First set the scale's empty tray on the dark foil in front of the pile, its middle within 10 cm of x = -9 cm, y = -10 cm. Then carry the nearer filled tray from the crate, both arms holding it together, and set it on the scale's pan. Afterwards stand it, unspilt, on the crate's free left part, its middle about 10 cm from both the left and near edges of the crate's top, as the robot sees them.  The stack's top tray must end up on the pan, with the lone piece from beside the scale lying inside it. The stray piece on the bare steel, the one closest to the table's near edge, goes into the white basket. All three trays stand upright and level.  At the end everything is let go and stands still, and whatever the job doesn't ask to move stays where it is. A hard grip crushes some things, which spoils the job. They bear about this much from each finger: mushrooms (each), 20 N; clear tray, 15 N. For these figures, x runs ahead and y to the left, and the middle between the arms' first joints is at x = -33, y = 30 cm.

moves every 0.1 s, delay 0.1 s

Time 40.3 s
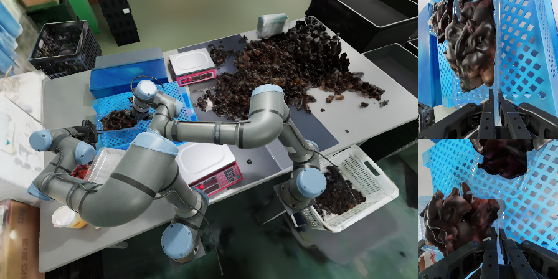C560 R406706395457589517590541514007 L362707378510578562514560422007

R495524498 L496524497
R498518500 L500517499
R499516500 L501515500
R500510500 L501509500
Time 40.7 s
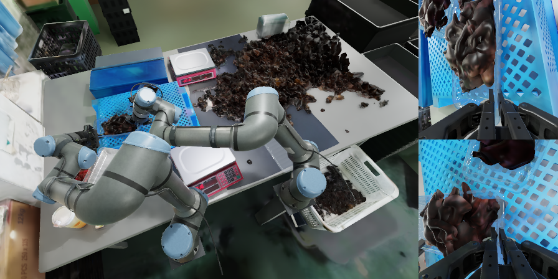C560 R404714394457589517590541514007 L360714377509578562514561422007

R500506500 L502506500
R501501501500500500509 L501501499500500499509
R502500501500500500509 L501500497500500499509
R502499500500500500509 L501500497499500499508
